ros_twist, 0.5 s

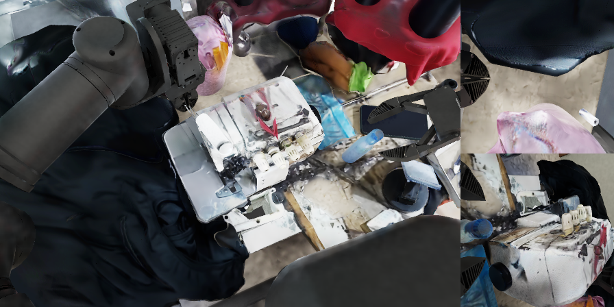R 273 -284 129, 20 79 -58, 97 -25 -1, 67. L 504 29 98, 7 0 -100, 17 -98 1, 0. Camera 149 74 698, 33 -14 -93, -39 -92 0

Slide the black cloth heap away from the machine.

right_twist: {linear: {x: -0.045, y: -0.005, z: 0.126}, angular: {x: -0.20, y: 0.05, z: -0.06}}
right_gripper: {position: 0.074}
left_twist: {linear: {x: 0.004, y: 0.004, z: -0.123}, angular: {x: 0.01, y: 0.00, z: 0.01}}
left_gripper: {position: 0.001}
